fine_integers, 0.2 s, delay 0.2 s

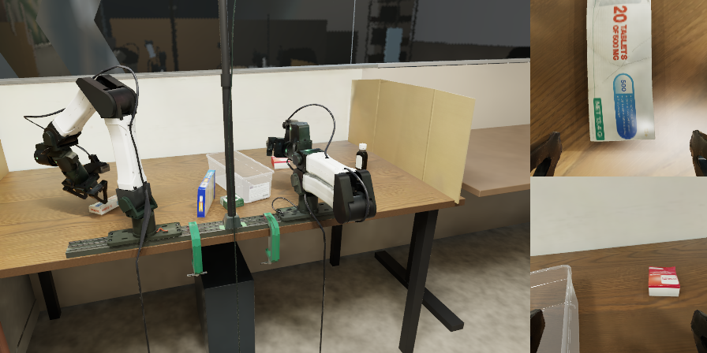R 245 -239 179, 100 3 -9, 2 -99 -13, 94. L 223 404 59, 31 -28 -91, -65 -76 1, 80. Camera -1024 196 577, 89 -26 -36, -29 -96 0
24515,-23894,17943,-22432,1048,-20412,9440,22254,40411,5900,27428,-10063,5902,8038

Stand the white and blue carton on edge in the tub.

24515,-23894,17950,-22430,1048,-20414,9440,23390,39057,2009,27214,-10021,5621,7522
